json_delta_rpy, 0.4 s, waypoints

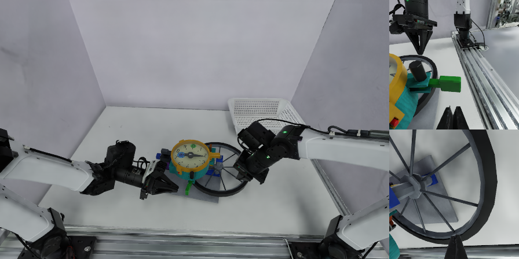R 209 -151 118, 19 31 -93, -49 -79 -36, 0. L 137 68 149, -14 -96 -26, -98 17 -7, 0. Camera -174 11 666, 75 0 -66, 2 -100 2

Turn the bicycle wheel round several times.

{"right": {"position": {"x": -2.3, "y": 0.2, "z": -2.0}, "rotation": {"roll": 0.3, "pitch": -0.1, "yaw": -0.2}}, "left": {"position": {"x": 0.0, "y": 0.0, "z": 0.3}}}
